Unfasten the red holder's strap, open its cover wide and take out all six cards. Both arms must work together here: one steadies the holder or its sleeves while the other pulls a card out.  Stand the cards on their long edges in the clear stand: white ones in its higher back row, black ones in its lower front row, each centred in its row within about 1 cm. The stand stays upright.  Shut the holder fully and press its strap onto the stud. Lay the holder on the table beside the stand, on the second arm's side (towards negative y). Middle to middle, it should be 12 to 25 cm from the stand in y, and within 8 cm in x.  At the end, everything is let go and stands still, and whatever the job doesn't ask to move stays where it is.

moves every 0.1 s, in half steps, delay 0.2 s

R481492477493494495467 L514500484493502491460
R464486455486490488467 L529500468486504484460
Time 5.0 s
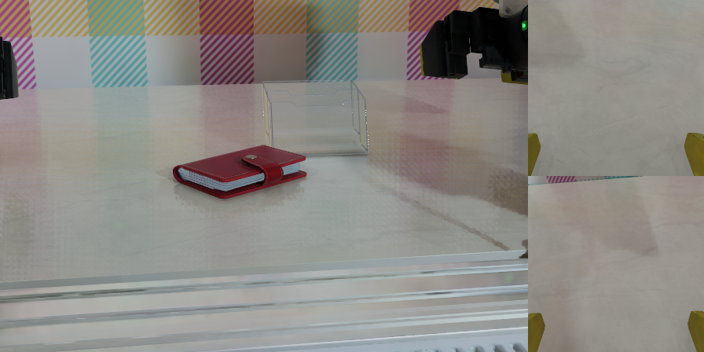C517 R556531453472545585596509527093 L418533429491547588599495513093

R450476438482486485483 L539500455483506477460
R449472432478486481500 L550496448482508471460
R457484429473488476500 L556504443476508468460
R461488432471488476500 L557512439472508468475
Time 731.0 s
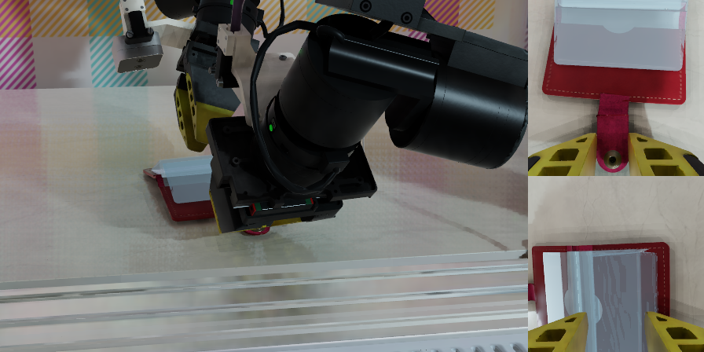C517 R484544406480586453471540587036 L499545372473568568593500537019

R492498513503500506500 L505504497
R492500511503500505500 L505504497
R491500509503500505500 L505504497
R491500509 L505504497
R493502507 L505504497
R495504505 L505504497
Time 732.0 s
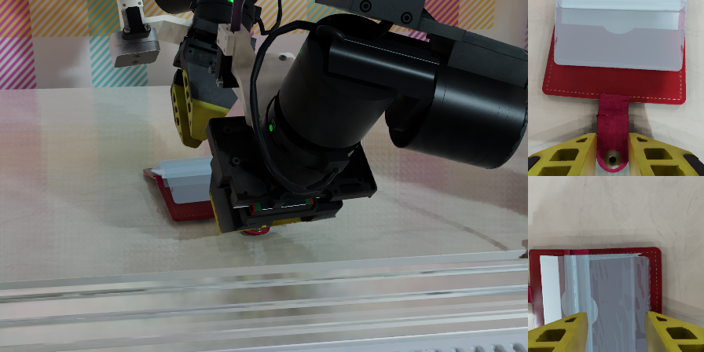C517 R483543407478587455470538588036 L499545372473568568593500537019

L505504497
L505504497
R499504506 L505502497
R496504512 L505502497
R496510516 L505502495
R503522510495500495500 L505502493
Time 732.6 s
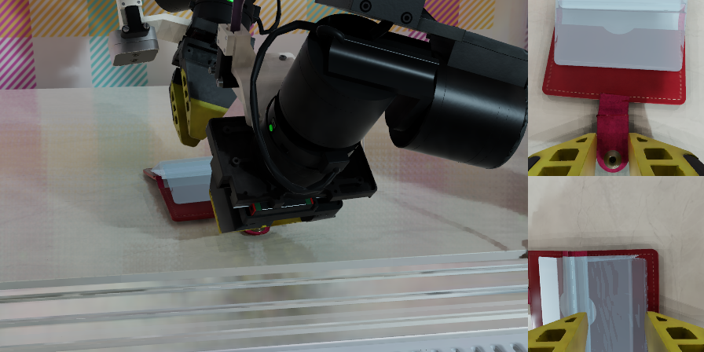C517 R481542408476587457469536588036 L499545372473568568593500537019

R512536502491498491500 L505502493
R519544497490498488500 L506502489
R519544493490498488500 L508502487
R519536493491498491500 L508502487
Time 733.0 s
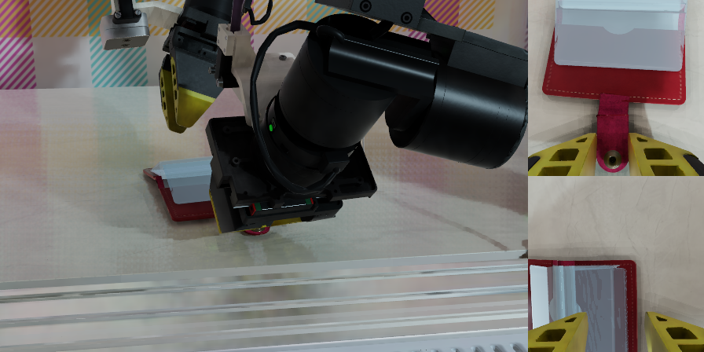C517 R479541411474587459469533589036 L499545372473568568593500537019

R517536492491498491500 L508502489
R517540492491498491500 L506502489
R517540492491500491500 L506502489
R518542490491500491500 L505502491
R517540492491500491500 L505500491
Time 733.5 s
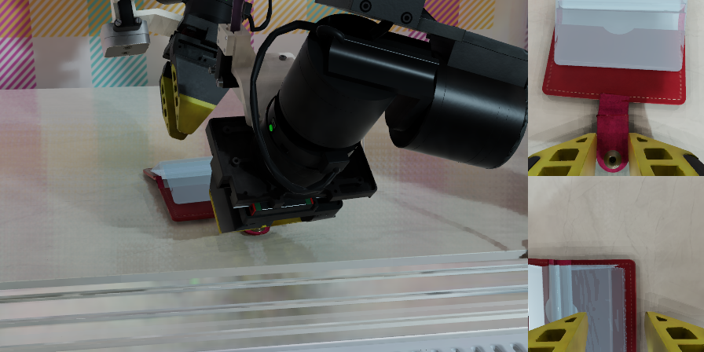C517 R479543411475587458468534589036 L499545372473568568593500537019

R517540492491500491500 L505500493
R517540492491500491500 L505500493
R517540492491500491500 L505500493
R517534492493498493500 L505500493
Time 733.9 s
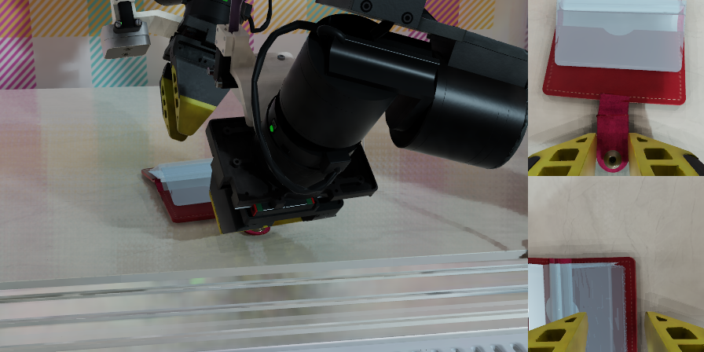C517 R479543411475587458469534589036 L499545372473568568593499538019

R511522493495498495500 L505500493
R505506497 L503500494
L503500496
hold
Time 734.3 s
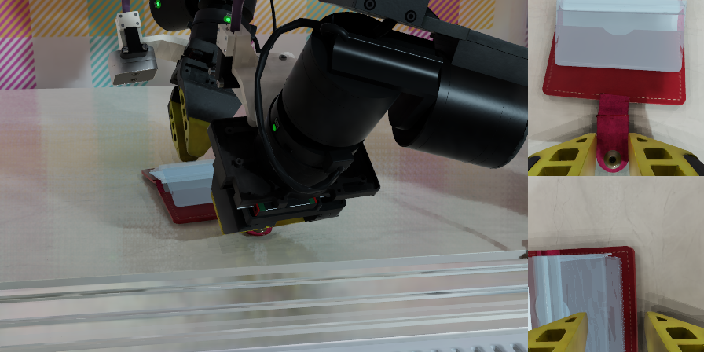C517 R482548410478586455470538587036 L499545372473569567592499538019

hold
hold
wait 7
R501486494506500503515
R502476488512500504515
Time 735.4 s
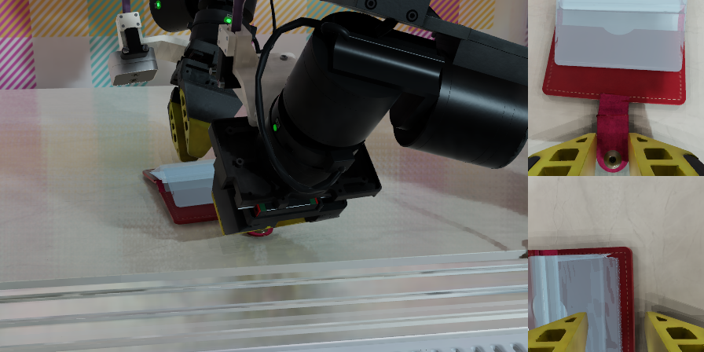C517 R482548410478586455469538587036 L499545372473569567593499538019

R502478488525500508508
R498482498537502511500
R492486503540502514500
R483490508540502514500
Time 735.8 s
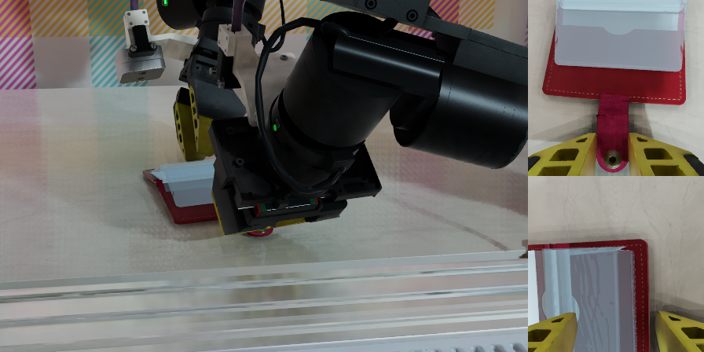C517 R485548407477588458469534589050 L499545371473569567593499538019

R480494511531502512500 L499500504
R478496513521504509500 L499502504
R480500511515504506500 L499500504
R484502510514502504500 L499502504
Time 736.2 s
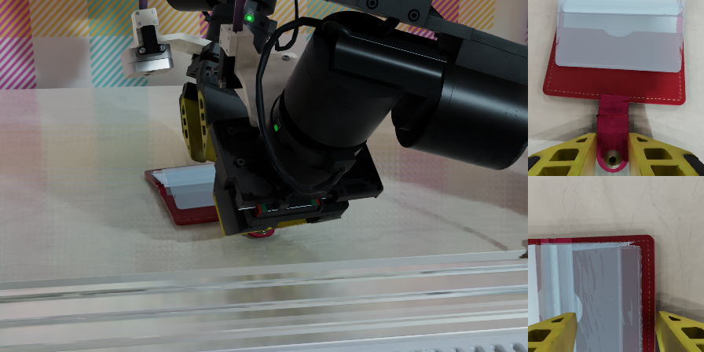C517 R485548407473591468467522592050 L499545371473569567593499537019

R487502506512502502500 L499502504
R489504505510502501500 L499500504
R490504503510502501500
R492504503510502501500 L499502504
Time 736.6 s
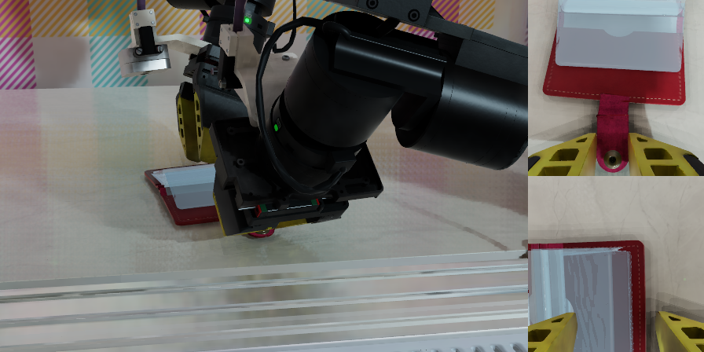C517 R484548408472591470467520592050 L499545371473569567593499537019

R492502503510502499500 L499502504
R492502501508502499500 L499502504
R492502501508502499500
R492502501508502499500 L499500504
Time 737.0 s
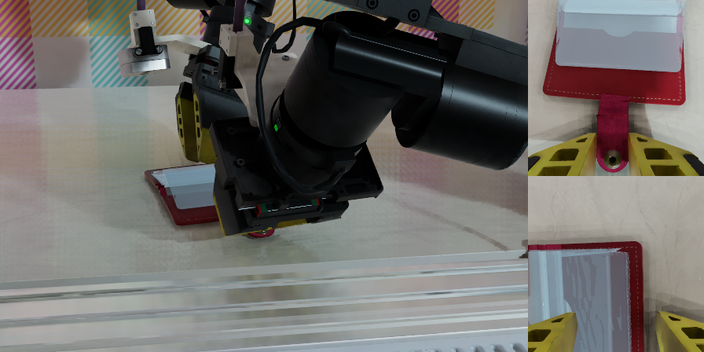C517 R484548408471591470467520592050 L499545371473569567593499537019

R492502501508502499500 L499502504
R492502501508502499500 L499500504
R494502501508500499500 L499502504
R494502501508500499500 L499502504
R496502499508500499500 L499502504
R496502501508500499500 L499502504
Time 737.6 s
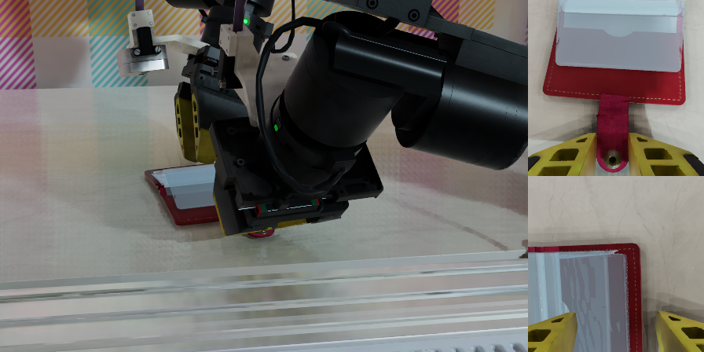C517 R483548409471591471468519593050 L499545371473569567593499537019

R496502499508500499500 L499490504491500495490
R496502499506500499500 L499480506479500491490
R496502499506500499500 L497472506469500488490
R496500499506500499500 L497464506462502485490
R496496499 L497458508462502483490
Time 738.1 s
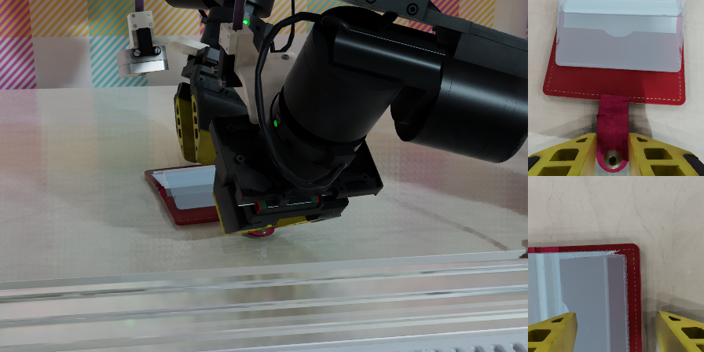C517 R483549409471592472467518593050 L499545371474574562593501538019

R498496502 L495452509464502483490
R498496502 L492448513466504485490
R498496502 L492444515468504485490
R498496502 L489440519470504486490
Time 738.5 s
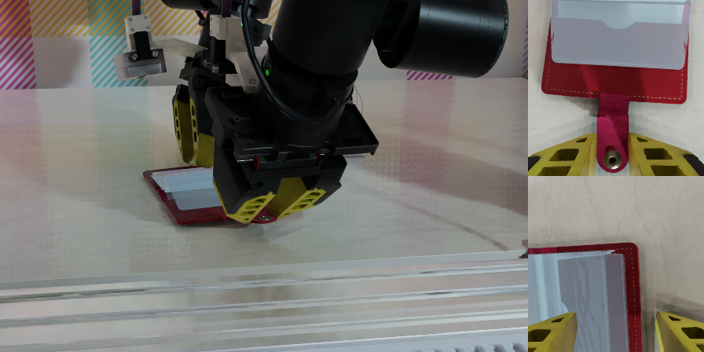C517 R483549408472592473467518593050 L500542372479586546592502539019

R498496502 L489434523472506486490
R498496502 L487438522483506492490
R498496502 L487446520495506495490
R498496502 L487454520504506499490
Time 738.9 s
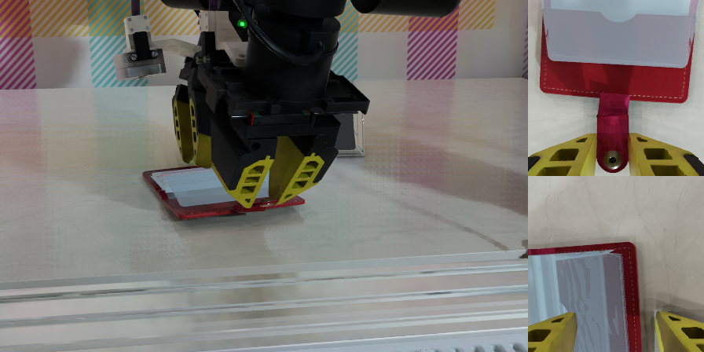C517 R483549408472592473468517593050 L500539373487596525592502540019

L487456520508506499490
L487456520510506499490
L487456520510506499490
L487460518510506499490
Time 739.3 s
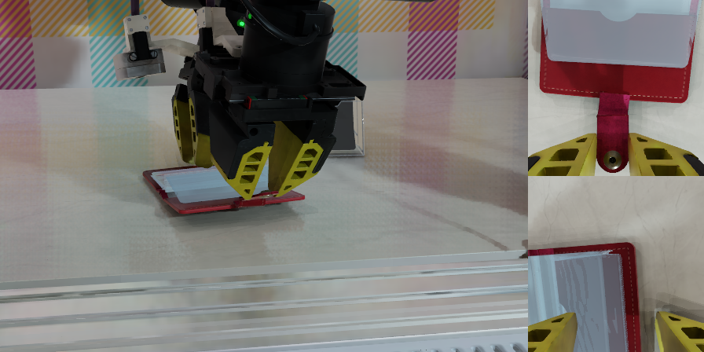C517 R483549409472592474468517593050 L500538373487597523592503539019

L492472517510504499490
L494486513508502501490
L498496512508498501490
L501500510506496501490
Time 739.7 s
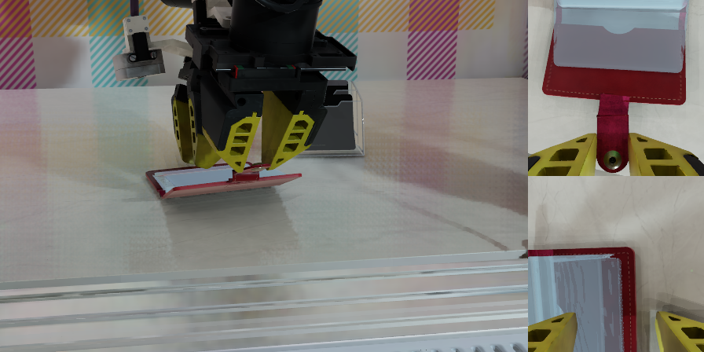C517 R483549409472593474468516593050 L498533374489596525594502535019

L501500510506496501490
L501502508504496501490
L501502508
L501502506
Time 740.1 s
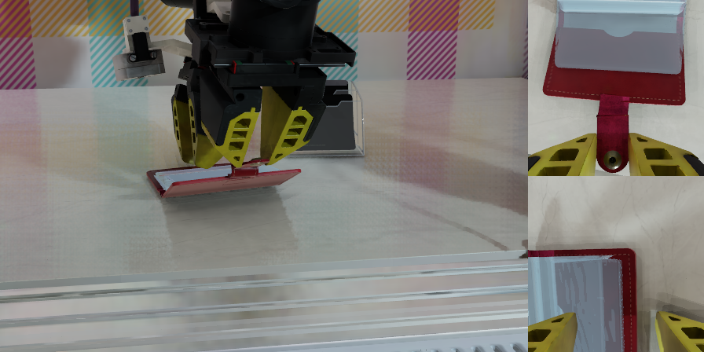C517 R483549409472593474468516593050 L498533374489596526594502535019

L501502506
L501502506
L501502506
L501504506
L501504504
L499504504
L500504502
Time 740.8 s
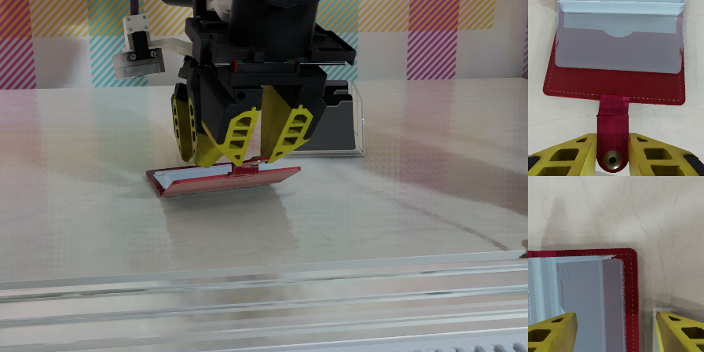C517 R483549409472593475468516593050 L498532375489596526593501536019

L500504502
L500504500
L500504500
L500504500
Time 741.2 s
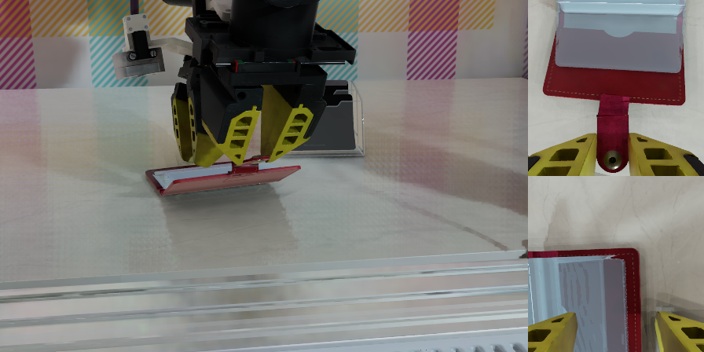C517 R483549409472592474468516593050 L498532375489596527593501537019

L500504500
L500504500
hold
R499490508494500497490
R496482516488500496490
